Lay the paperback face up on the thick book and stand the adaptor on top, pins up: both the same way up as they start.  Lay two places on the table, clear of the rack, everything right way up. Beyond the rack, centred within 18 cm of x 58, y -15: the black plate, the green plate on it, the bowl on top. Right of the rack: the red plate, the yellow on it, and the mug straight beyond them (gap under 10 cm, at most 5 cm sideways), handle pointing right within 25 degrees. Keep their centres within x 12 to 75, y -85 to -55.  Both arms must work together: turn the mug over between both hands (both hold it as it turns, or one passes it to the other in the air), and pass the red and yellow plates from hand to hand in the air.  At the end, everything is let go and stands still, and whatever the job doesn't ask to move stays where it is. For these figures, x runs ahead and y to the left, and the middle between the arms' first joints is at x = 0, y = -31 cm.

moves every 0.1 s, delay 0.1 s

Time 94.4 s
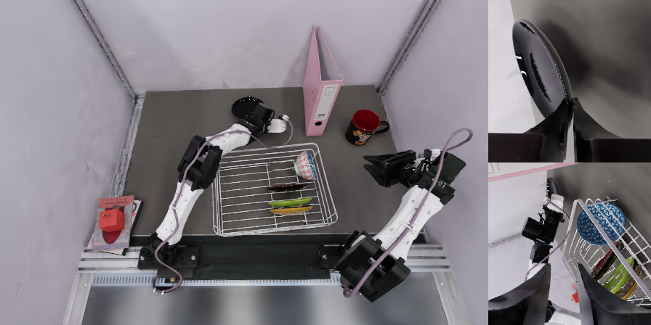C561 R585682349471549582515587454030 L500732426514565575508574434006

L503488503
L504489501
L504490501
L503492501
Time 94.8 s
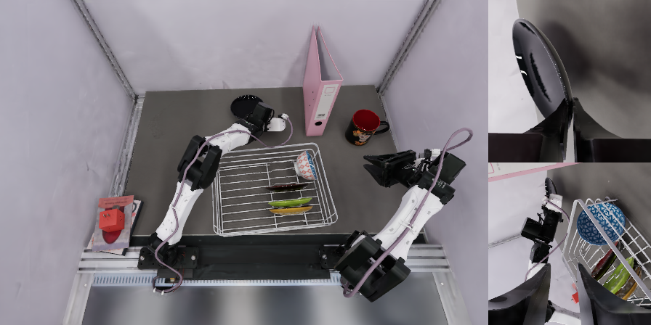C561 R585682349471549582515587454030 L499730427513564576509576435006

L501494500
L500496499
L500498498
L500498498
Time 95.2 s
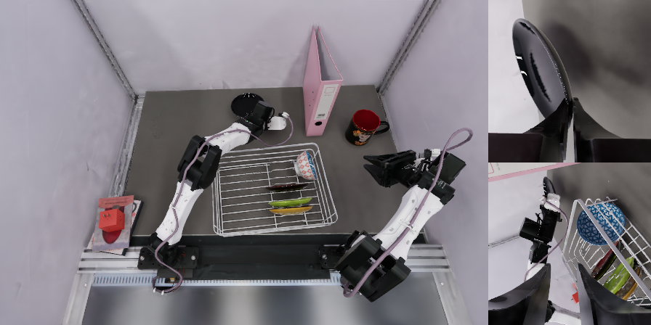C561 R585682349471549582515587454030 L500729428514563577510576436006

L500498498
L500497499
L501497499
L501498500
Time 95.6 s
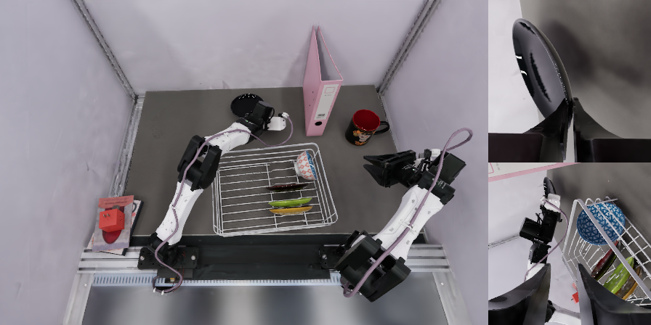C561 R585683349471549582515587454030 L499729428513563576509576435006

hold
L501502500
L501503499
L501503499
L501510499499501500495
L501517499498502500495
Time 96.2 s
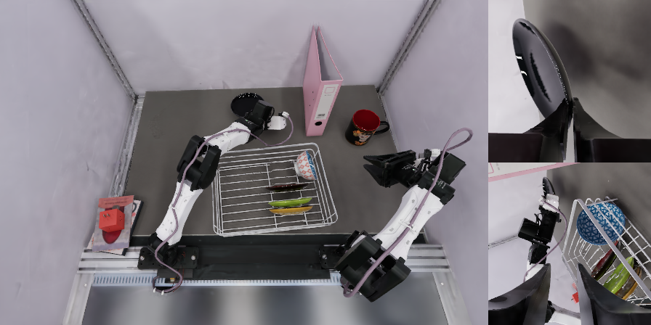C561 R585683349471549582515587454030 L500728428514563576509576435006

L501524499498502500495
L500531499497502501495
L500534499497502501495
L499538498497501502495
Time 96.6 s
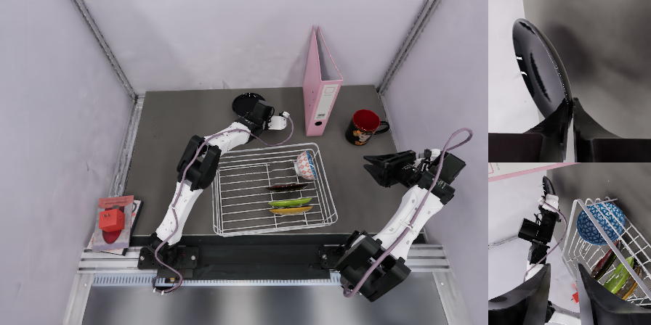C561 R585683349471549582515587453030 L501728428516563576510576435006

L497539498497501502495
L497539497496501503495
L496539496496501504495
L496537496496500504495
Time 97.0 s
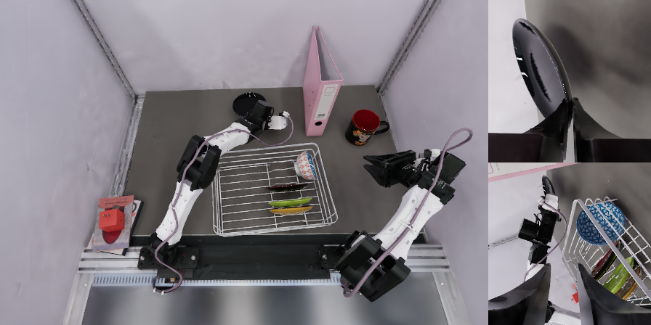C561 R585683349471549582515587453030 L501728428518562576510576436006

L496537496496500504495
L496538496496500504495
L496536496496500504495
L496528496496500503495
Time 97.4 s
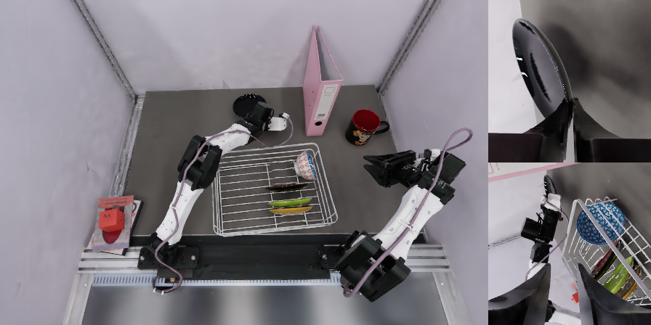C561 R585683349471549582515587453030 L501732428517563576510575435006

L497513498
L500497501
L500497500
L500497500
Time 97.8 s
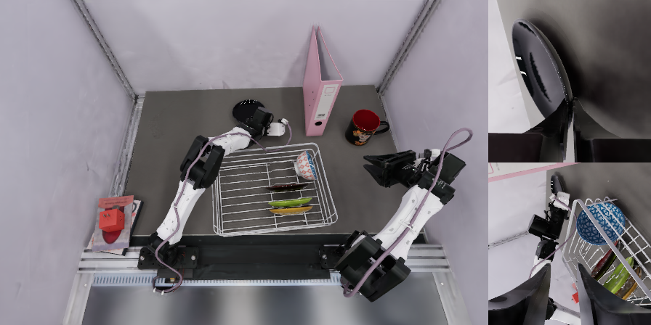C561 R585683349471549582515587453030 L500738427516565574508574433006

L501497500
L501497500
L501497500
L501497500
L500497500
L500497500
L501497500
L500497500500500500517
L501497500500500500517
L499492493500500500516
L498486487
L495477474
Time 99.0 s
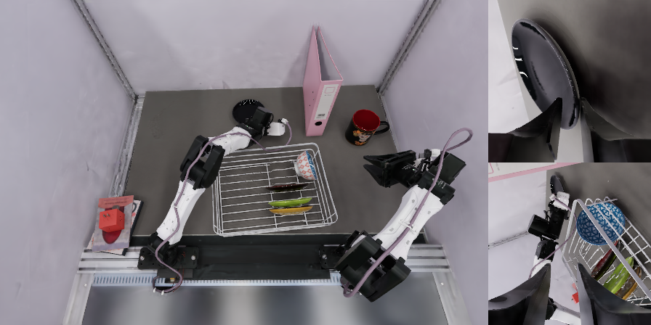C561 R585683349471549582515587453030 L500738427516565574508574433022

L492468465
L497455455495501497500
L504446450490502493500
L510442440481505491500
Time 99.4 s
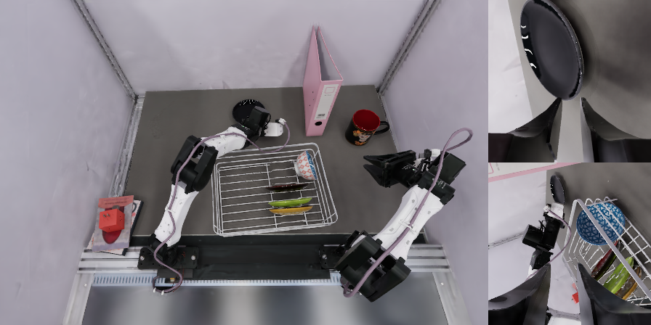C561 R585683349471549582515587453030 L497727419516566574509573432022

L511446429474509490500
L514458417468513492500
L517465410467516493500
L520477400465519494500
